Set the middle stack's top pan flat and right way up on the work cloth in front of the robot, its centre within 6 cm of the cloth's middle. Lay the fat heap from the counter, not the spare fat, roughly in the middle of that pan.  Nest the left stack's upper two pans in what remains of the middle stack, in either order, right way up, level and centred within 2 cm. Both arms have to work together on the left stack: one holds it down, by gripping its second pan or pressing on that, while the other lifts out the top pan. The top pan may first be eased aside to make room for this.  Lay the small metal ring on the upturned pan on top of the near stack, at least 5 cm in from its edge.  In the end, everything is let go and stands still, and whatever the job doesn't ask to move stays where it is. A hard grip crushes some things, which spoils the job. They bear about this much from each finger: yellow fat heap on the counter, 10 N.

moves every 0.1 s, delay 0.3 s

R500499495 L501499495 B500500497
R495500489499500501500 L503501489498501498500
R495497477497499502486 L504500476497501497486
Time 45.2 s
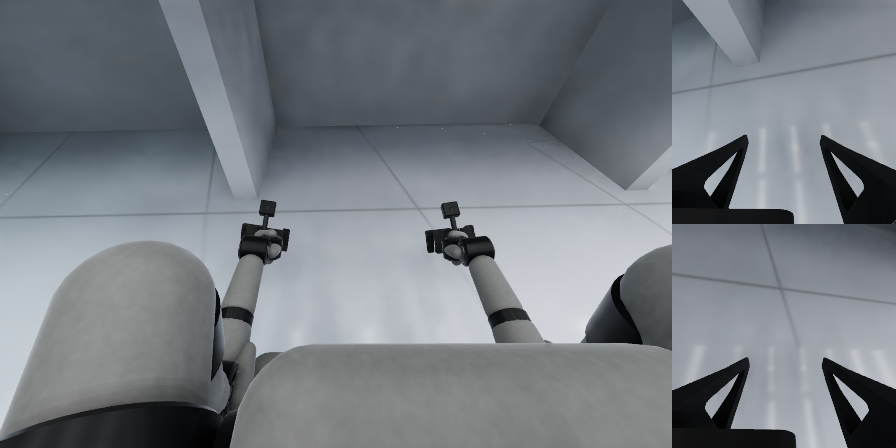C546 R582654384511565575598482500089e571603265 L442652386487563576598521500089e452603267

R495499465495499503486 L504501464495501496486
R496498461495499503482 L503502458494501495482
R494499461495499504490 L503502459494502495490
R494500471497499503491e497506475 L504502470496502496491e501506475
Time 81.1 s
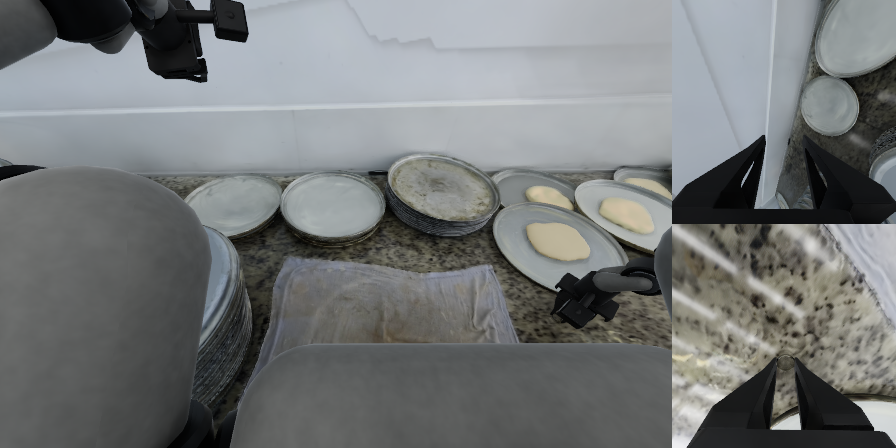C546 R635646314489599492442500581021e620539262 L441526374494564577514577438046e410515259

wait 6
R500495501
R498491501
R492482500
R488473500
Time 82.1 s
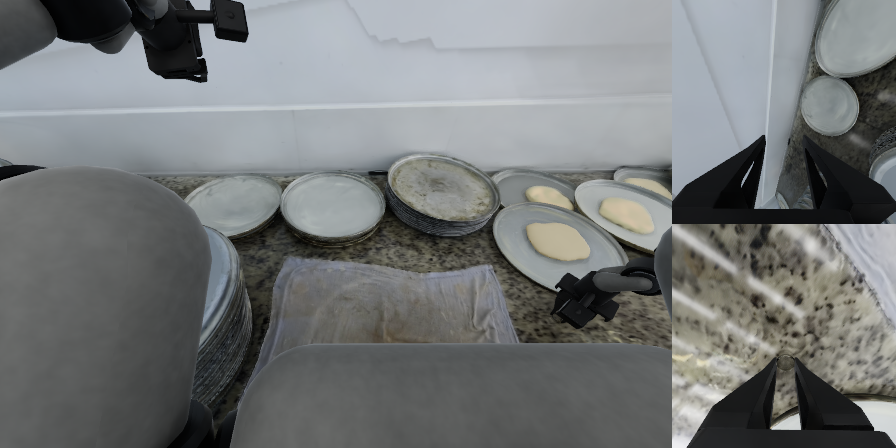C546 R635646315489599492442500582021e620538262 L441526374494564577514577438046e410515259

R479465503
R469463504
R453465504500500501500
R446467505
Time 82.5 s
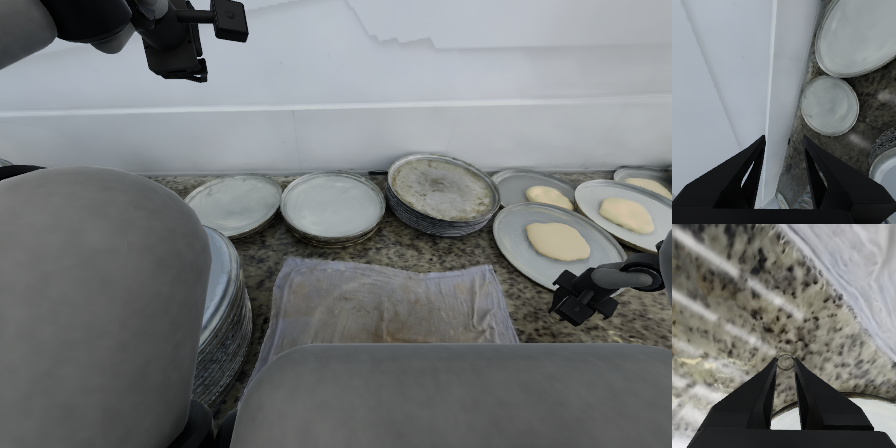C546 R630641314488599491442500582021e620533260 L441526374494564577514577438046e410515259

R440468504500501501500
R439469504
R440469504500501501500
R439470504
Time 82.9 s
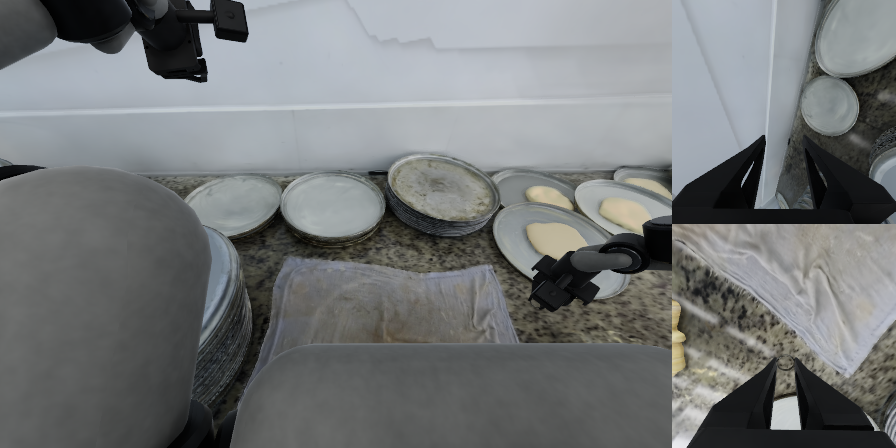C546 R606627316488599491443500582021e620520255 L441526374494564577514577438046e410515259

R438470503500501501500
R436471503
R433471503499499502500
R433472503499499502500
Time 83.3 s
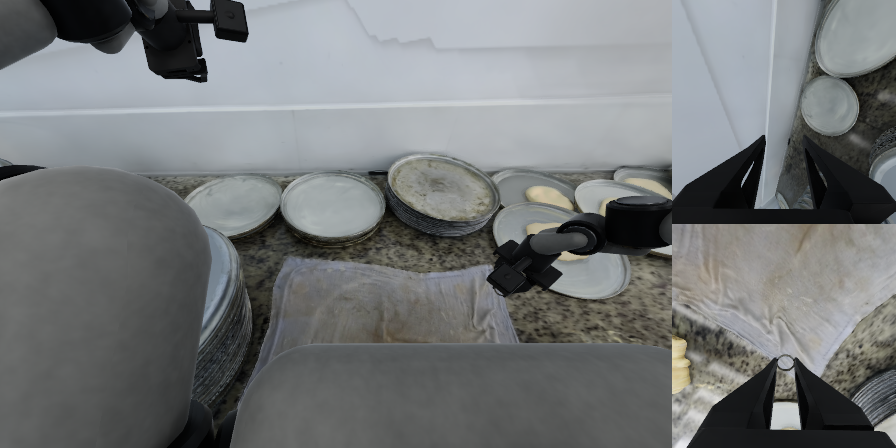C546 R583616317488599492446500584021e619516254 L441526374494564577514577438046e410515259

R433472503500500502500
R432471501
R432471501499499502500
R432471501
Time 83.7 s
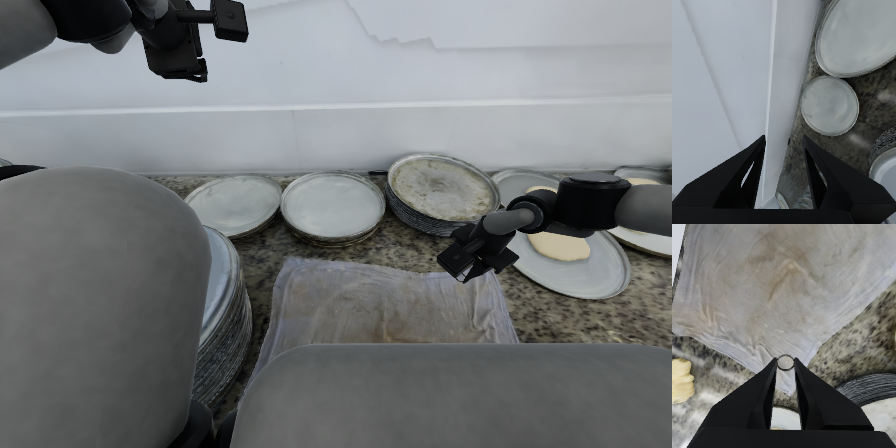C546 R557606319487599492448500586021e617519261 L441526374494564577514577438046e410515259

R431471501499498503500e473507546
R430471500500498503500e465500548
R433469505
R434470506501499501500
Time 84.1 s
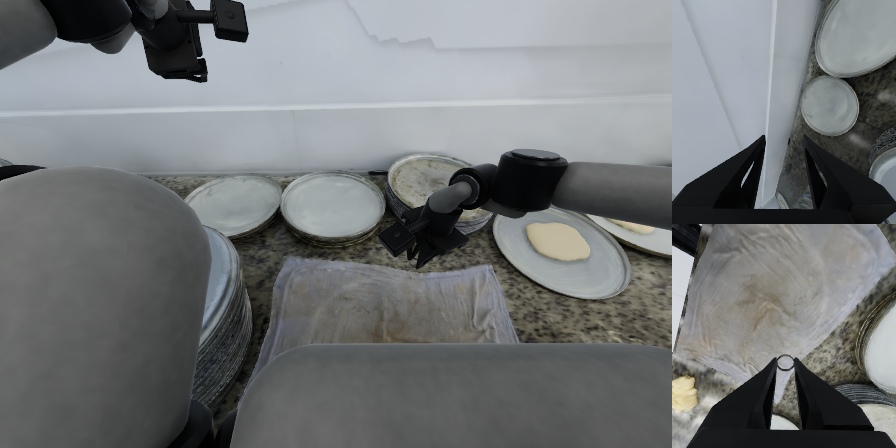C546 R535597320485598491450501586021e612526273 L441526374494564577514577438046e410515259

R432472500
R432472500500499501500
R431477495500499502500
R431481491499499503500e440493526
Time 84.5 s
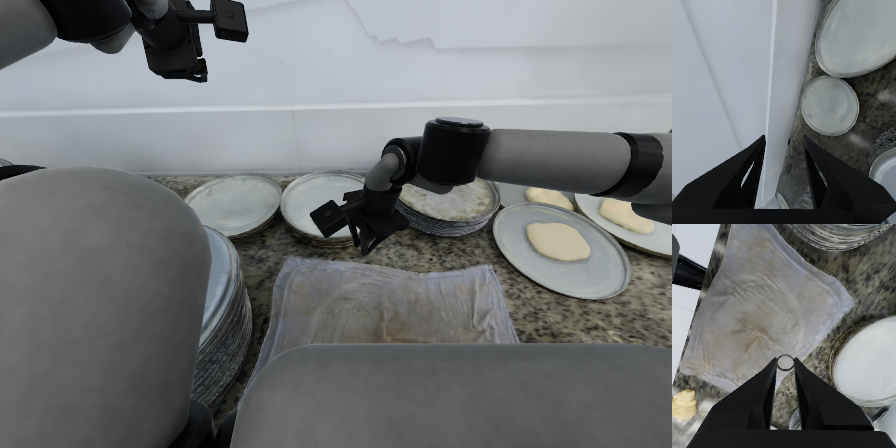C546 R505585322483598490450500587021e594527293 L441526374494564577514577438046e410515259

R432488484498498503500e439496520
R431492484500498503500
R430494480499498504500
R430497479499498504500
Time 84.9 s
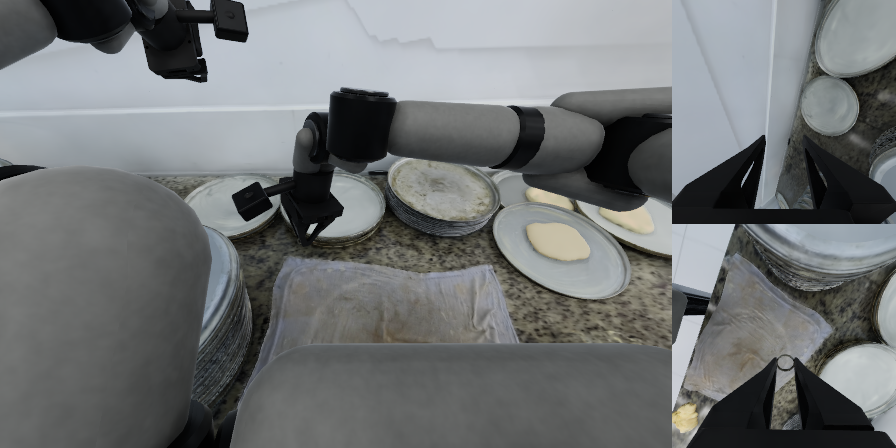C546 R479578319480597489452500587021e571528304 L441526374494564577514577438046e410515259

R432498479499498504500
R434498480499498503500
R441500482
R446503483500499502500
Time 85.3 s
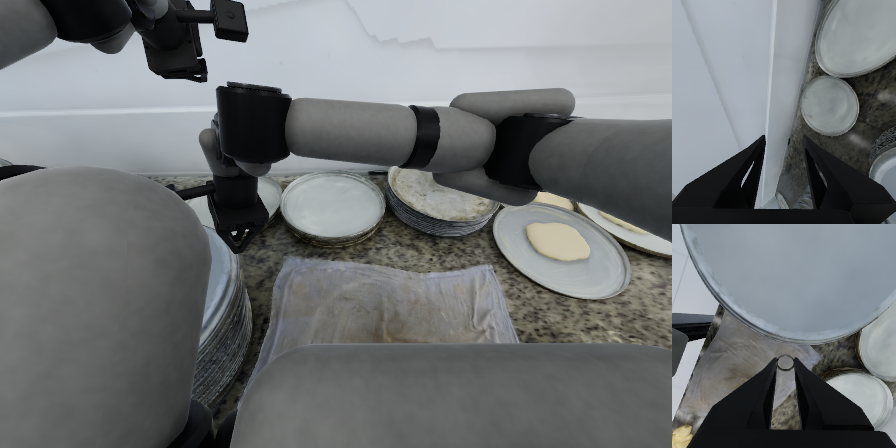C546 R452577312475596486451500587021e546530307 L441526374494564577514577438046e410515259

R457505486
R466505489
R478504493
R486503497
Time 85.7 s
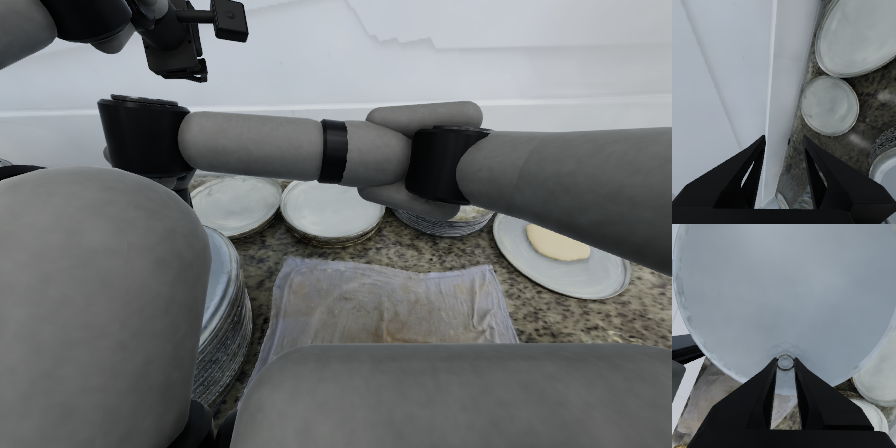C546 R431579306474595484451501587021e527531303 L441526374494564577514577438046e410515259

R493501500
R497500501
R499501502
R499501502
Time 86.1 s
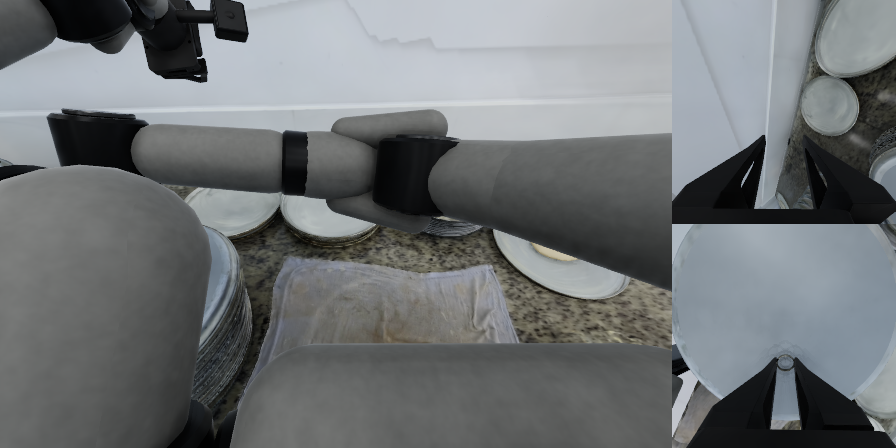C546 R425580304473595484451501587021e521531300 L441526374494564577514577438046e410515259

R499500502
R499500502
hold
hold
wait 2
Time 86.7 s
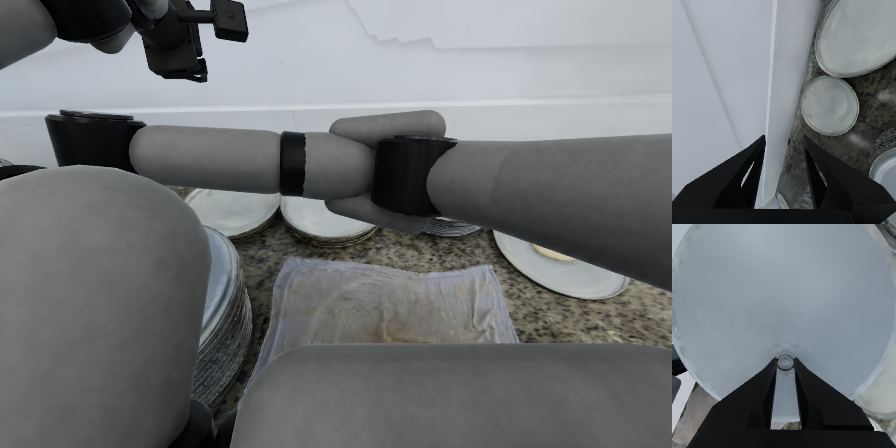C546 R425580305473595484450500587021e520531300 L441526374494564577514577438046e410515259

R500503500
R500506500
R500506500
R500505500
R500506499
R500506499
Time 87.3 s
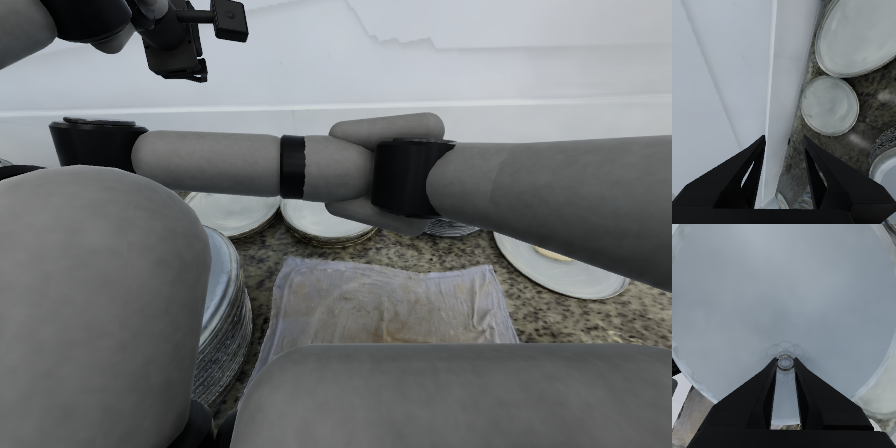C546 R425582305473595485450500587021e520532300 L441526374494564577514577438046e410515259

R499506500
R499506500
R500504499
R500503499
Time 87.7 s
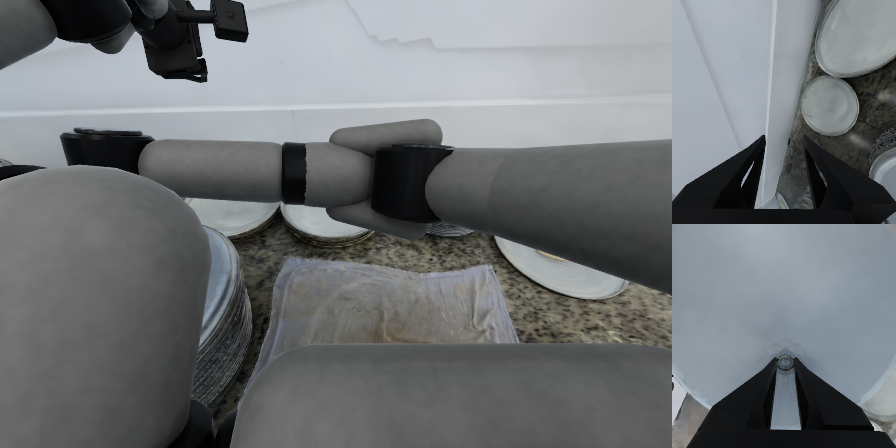C546 R424585305473595485450500587021e520533300 L441526374494564577514577438046e410515259

R500505500
R500507500
R500500500
R500500500500500500500
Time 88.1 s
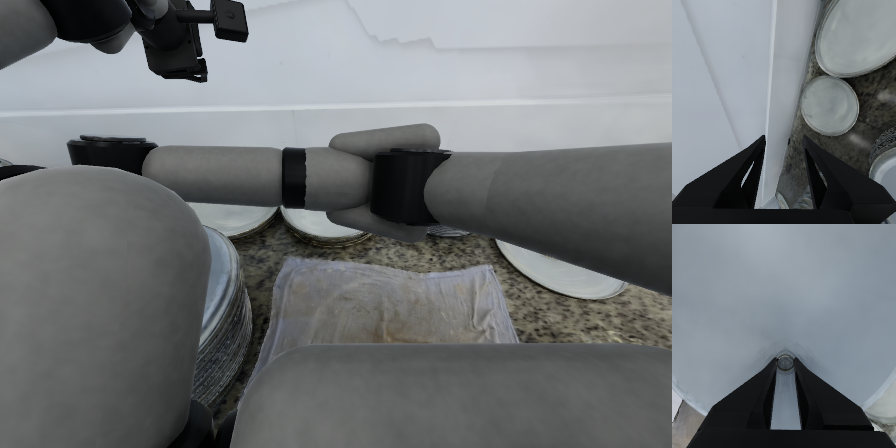C546 R424586305473595485450500587021e520534299 L441526374494564577514577438046e410515259

hold
hold
R501499500
R501497500
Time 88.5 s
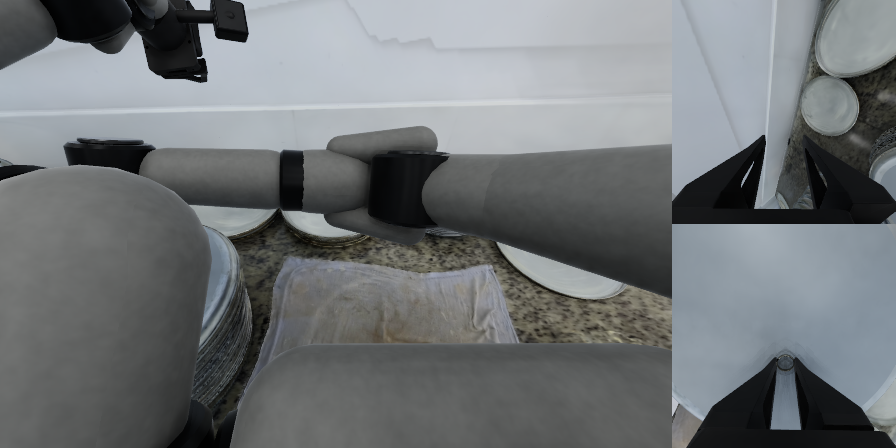C546 R423586305472595485450499586021e520534299 L441526374494564577514577438046e410515259

R501498500500500500516
R501499501499500500516
R501499501499500500510
hold
R501499499
hold
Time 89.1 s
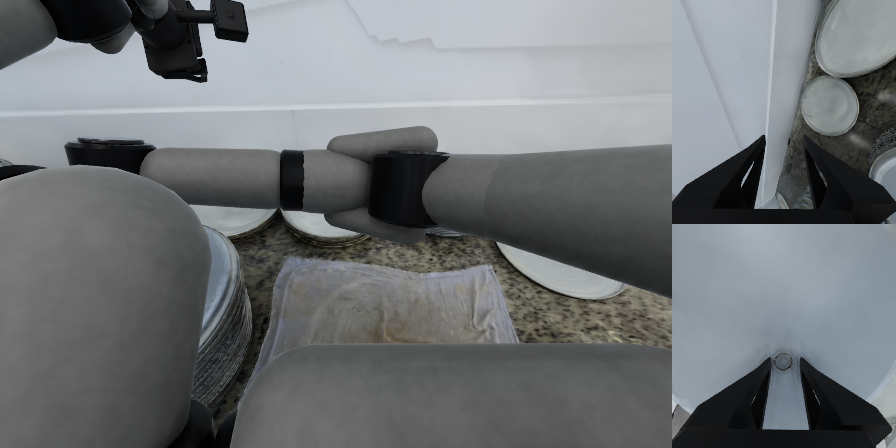C546 R423586305472595486450498586035e520534299 L441526374494564577514577438046e410515259

hold
hold
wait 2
R501495500
R502491501
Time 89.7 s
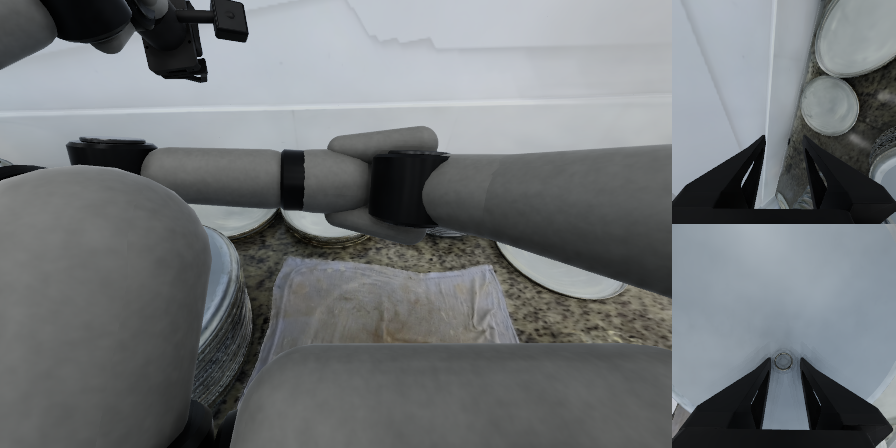C546 R423586305472595485450498586035e520534299 L441526374494564577514577438046e410515259

R507483505
R511477507
R524479517
R536484525
R548490535
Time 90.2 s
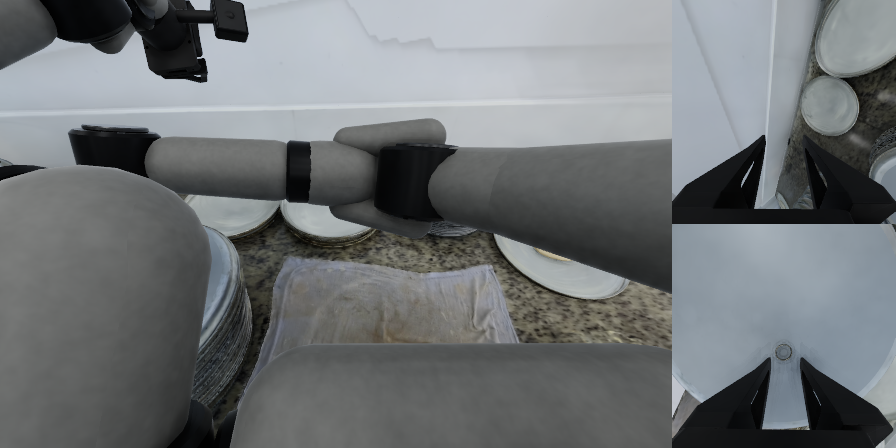C546 R426581307472595485449499586035e525532301 L441526374494564577514577438046e410515259

R554494539
R556497540
R556498540
R555503538501502498500
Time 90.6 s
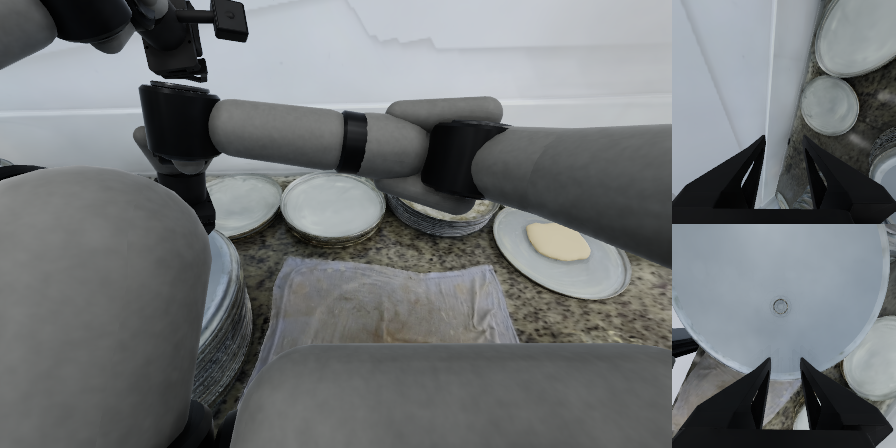C546 R441576317472595486449498586035e537530306 L441526374494564577514577438046e410515259

R554509536502502497500e542490497
R551518534504502495500e535492495
R550524536506503494500
R549531534507503493500
